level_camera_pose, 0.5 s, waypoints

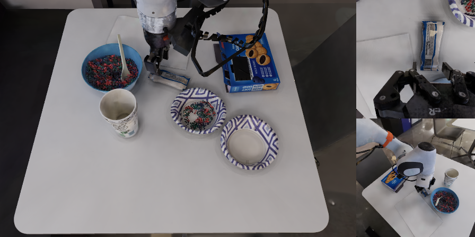R -53 615 494, -2 100 2, -37 1 -93, 60. Camera 669, 0 89 45, 100 0 0
R487654373498600502463501407060

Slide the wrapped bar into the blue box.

R484665372500600500465500407060
